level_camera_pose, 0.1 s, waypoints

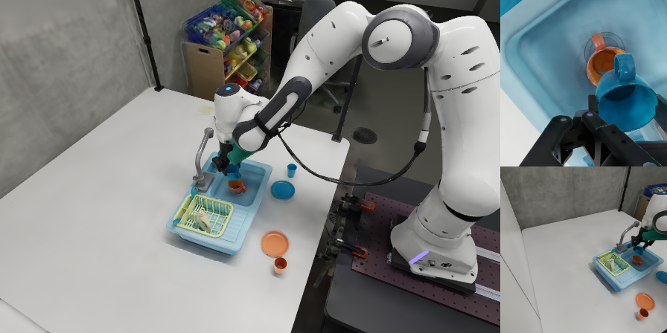R -70 759 685, -2 100 3, -78 0 -63, 57. Camera 907, 0 74 68, 100 0 0
R483690421498600503422500437057

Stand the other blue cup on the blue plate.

R495675419497600502428499431017
